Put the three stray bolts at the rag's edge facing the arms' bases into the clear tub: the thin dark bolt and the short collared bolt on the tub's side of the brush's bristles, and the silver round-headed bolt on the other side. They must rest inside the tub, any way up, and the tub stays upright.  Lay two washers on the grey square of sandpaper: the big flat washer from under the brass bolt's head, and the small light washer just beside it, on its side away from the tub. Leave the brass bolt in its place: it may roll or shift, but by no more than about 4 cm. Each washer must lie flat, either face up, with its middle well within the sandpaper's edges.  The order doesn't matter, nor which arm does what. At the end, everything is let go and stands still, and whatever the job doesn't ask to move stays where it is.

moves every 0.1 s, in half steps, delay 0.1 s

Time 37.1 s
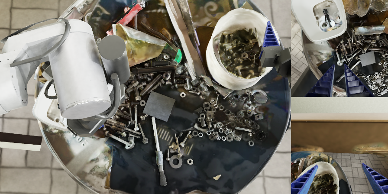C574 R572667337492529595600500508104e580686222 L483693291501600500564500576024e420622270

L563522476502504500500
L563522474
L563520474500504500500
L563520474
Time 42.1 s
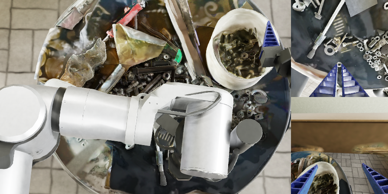C574 R572667337492529595600500508104e580686222 L527707274501600500570499572011e459632277

L494498506
L491498515498502502490
L482498533500506502490
L475498548500510500490
L467498558500510500490
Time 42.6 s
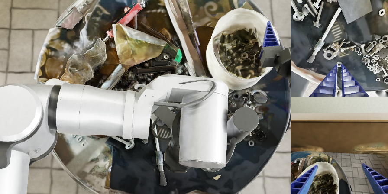C574 R572667337492529595600500508104e580686222 L525707277500600500572500569011e458632277

L466500562500510500490
L471500552500508500490
L471500552498508500490
L469500558498510498490
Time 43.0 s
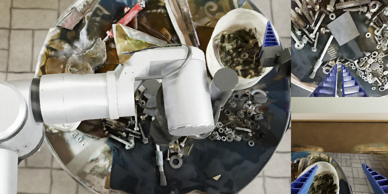C574 R572667337492529595600500508104e580686222 L518707290500600500579500562011e453630278

L467500560500508500490
L469502554500508500490
L473504550500508500490
L477504543500506500490
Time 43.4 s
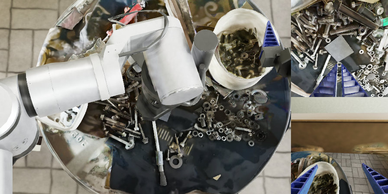C574 R572667337492529595600500508104e580686222 L511707302500600500583500555011e451630278

L486504527498504500490
L491514515
L494522508
L494526506
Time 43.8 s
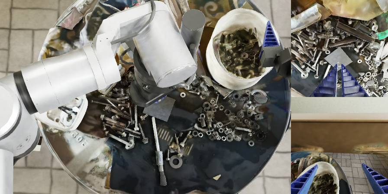C574 R572667337492529595600500508104e580686222 L508708308500600500585500553011e452631278

L496520506
L496516504500502500490
L498514502
L498514500
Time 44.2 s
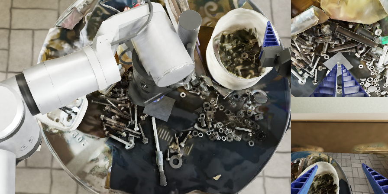C574 R572667337492529595600500508104e580686222 L508712309500600500585500553011e452632278

L498514500
L498514500
L500512500
L500508500500500500514
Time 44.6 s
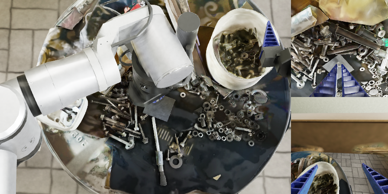C574 R572667337492529595600500508104e580686222 L508714309500600500585500553011e452633277

L498504498500500500514
L498502498500500500511
hold
hold
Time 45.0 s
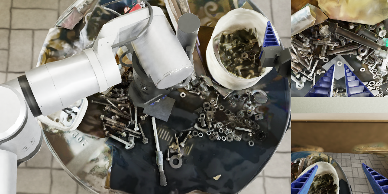C574 R572667337492529595600500508104e580686222 L508714309500600500585500553024e452634277

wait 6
L500490500
L500480500
L507460486500504500500
L512446469500506498500
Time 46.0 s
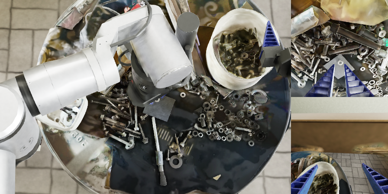C574 R572667337492529595600500508104e580686222 L507713309500600500585500553024e452633277

L519466449500512498500
L522492437500514500500
L524502428500516500500
L511502455500510500500
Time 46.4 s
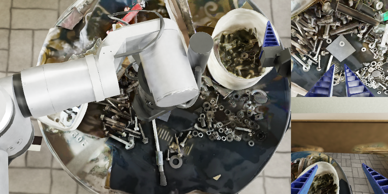C574 R572667337492529595600500508104e580686222 L511707298501600500588499547024e449630278

L511504457500510500513
L517506443500512502513
L520506435498514500506
L513502455500510500500
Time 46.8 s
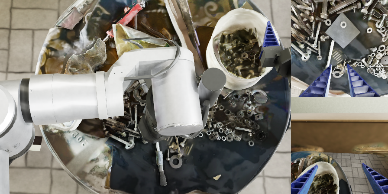C574 R572667337492529595600500508104e580686222 L514708287501600500592499540036e450631278

L510502465500508500500
L512502465500508500500
L510502469
L509502475500504500500
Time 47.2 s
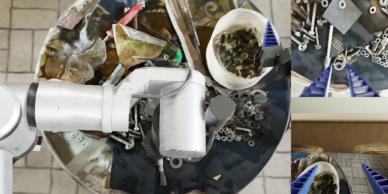C574 R572667337492529595600500508104e580686222 L516708280501600500594499535036e451632278

L507500482500506500500
L507500484
L503500490
L504500492
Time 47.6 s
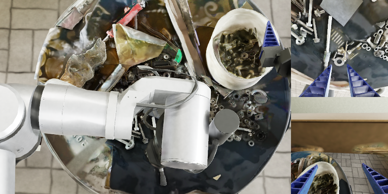C574 R572667337492529595600500508104e580686222 L518709276501600500594500533036e452632278

L504500492500502500500
L505500490
L505500490500504500500
L503498490
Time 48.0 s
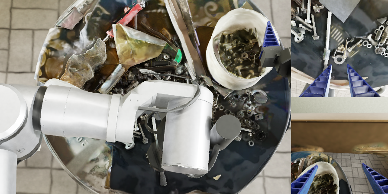C574 R572667337492529595600500508104e580686222 L518709274501600499595500532036e453632278

L502498496
hold
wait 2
L502506500
L502516500
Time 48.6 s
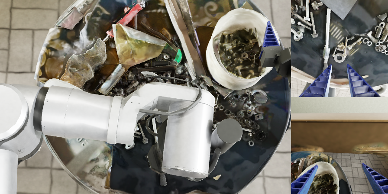C574 R572667337492529595600500508104e580686222 L519709273501600500595500531036e453633277

L502522500
L500526498
L500522498
L500518498
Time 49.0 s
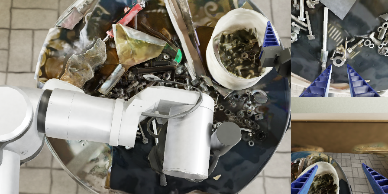C574 R572667337492529595600500508104e580686222 L519713273501600500595499531036e453634277

L500512500
L500508500
L500504500500500500482
L500504500500500500482
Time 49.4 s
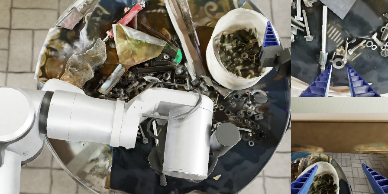C574 R572667337492529595600500508104e580686222 L519715273501600500595499531033e454635277

L500504498500500500490
L500504498500500500491
L500504498500500500491
L500504498500500500491
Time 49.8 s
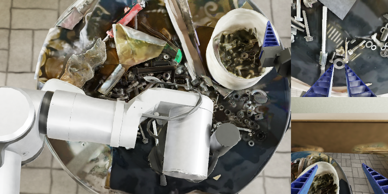C574 R572667337492529595600500508104e580686222 L519715273501600500595499531028e454635277

L502502492
L503500486
L505494480
L505488480
L503472488
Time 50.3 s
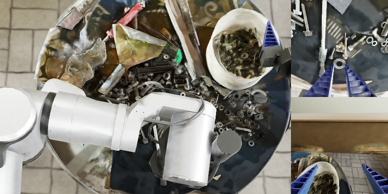C574 R572667337492529595600500508104e580686222 L520714271501600500595499531028e454635277

L504458494
L502464498
L500476500
L500488500
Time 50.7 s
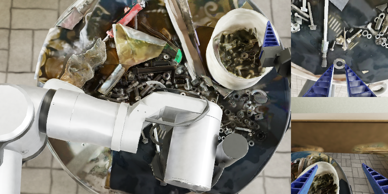C574 R572667337492529595600500508104e580686222 L520709269501600500595499530028e455632277

L500494500
hold
hold
L496498508
L495498518
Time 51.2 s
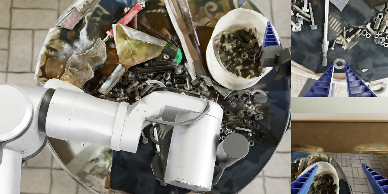C574 R572667337492529595600500508104e580686222 L520707269501600500595499530028e454631278

L489498543
L483498559
L480498569
L480500567
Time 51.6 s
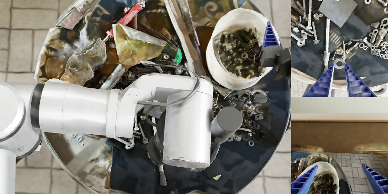C574 R572667337492529595600500508104e580686222 L517707279500600501596499530028e452631278

L480500567
L482502567
L484502563
L485502555
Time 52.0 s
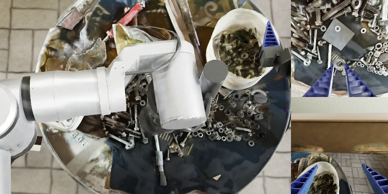C574 R572667337492529595600500508104e580686222 L514707291500600500596500529028e451630278

L490500537
L495512522
L499522514
L497526512
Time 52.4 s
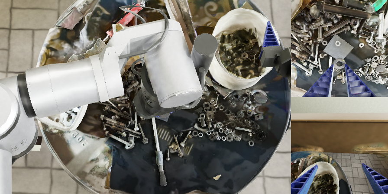C574 R572667337492529595600500508104e580686222 L512707299501600500595499530028e451630278

L497520510
L496516508
L498514506
L498514502
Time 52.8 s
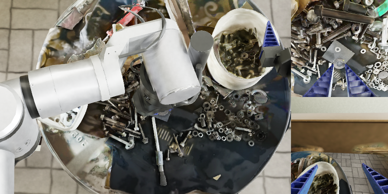C574 R572667337492529595600500508104e580686222 L511712302501600500595499531028e452632278

L500512500
L500514500
L500514500
L498510498
